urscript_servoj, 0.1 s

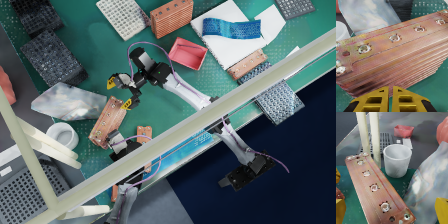R joints 19 148 144 -40 -67 -44, 514 22 203, -2 96 -27, 100 3 5, 89. L joints -41 95 51 10 -42 -24, 393 114 140, 90 10 -42, 10 -99 -1, 0. Camera 58 72 1349, 25 -16 -96, -53 -85 0
servoj([0.3233, 2.5788, 2.5138, -0.6998, -1.1647, -0.7712]) # right
rq_move(11) # right
servoj([-0.7144, 1.6620, 0.8954, 0.1708, -0.7287, -0.4137]) # left
rq_move(255) # left

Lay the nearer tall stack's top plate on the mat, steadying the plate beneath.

servoj([0.3468, 2.6337, 2.5128, -0.6319, -1.2013, -0.7529]) # right
rq_move(9) # right
servoj([-0.6962, 1.6829, 0.8853, 0.2100, -0.6949, -0.3900]) # left
